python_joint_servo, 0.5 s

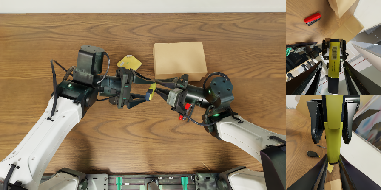R joints 18 88 28 57 -55 -47, 299 -10 216, 30 95 -4, 70 -19 68, 23. L joints -17 81 55 -20 65 -92, 271 12 248, 3 -95 -31, 72 -20 67, 50. Camera 66 34 789, 33 -1 -94, -1 -100 0
right.servo_j([0.311, 1.529, 0.484, 0.995, -0.958, -0.819])
right.gripper.move(0.023)
left.servo_j([-0.300, 1.411, 0.960, -0.347, 1.134, -1.610])
left.gripper.move(0.050)

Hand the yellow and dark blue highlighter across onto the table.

right.servo_j([0.230, 1.339, 0.417, 0.743, -0.940, -0.815])
right.gripper.move(0.000)
left.servo_j([-0.086, 1.511, 1.242, -1.096, 1.149, -0.960])
left.gripper.move(0.046)
